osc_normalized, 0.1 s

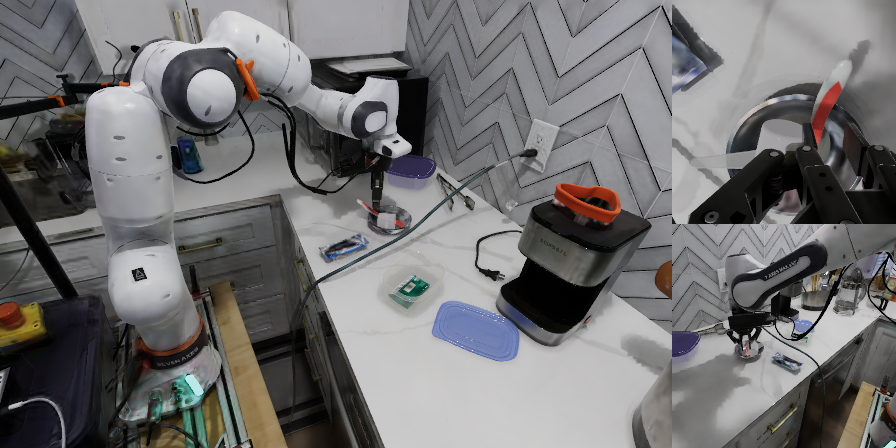R 590 142 69, -1 -1 -100, 54 84 -1, 28. Camera 116 -560 583, 36 74 -58, 89 -45 -2

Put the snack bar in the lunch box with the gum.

[-0.101, -0.059, 0.025, -0.003, -0.002, 0.110, 0.12]
